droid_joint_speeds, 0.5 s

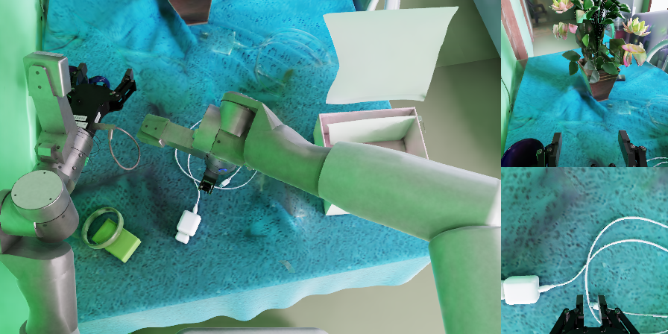R joints 86 0 -111 -61 79 57 13, 473 82 42, 11 18 -98, 92 -38 3, 18. L joints -11 11 0 -117 -10 53 -3, 573 240 258, 96 -12 -26, -13 -99 -2, 70. Camera 155 -1 860, 39 0 -92, 0 -100 0

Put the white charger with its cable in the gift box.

[-0.10, -0.04, -0.07, 0.09, -0.05, -0.10, 0.02, 0.76, 0.00, 0.00, 0.00, 0.00, 0.00, 0.00, 0.00, 0.00]
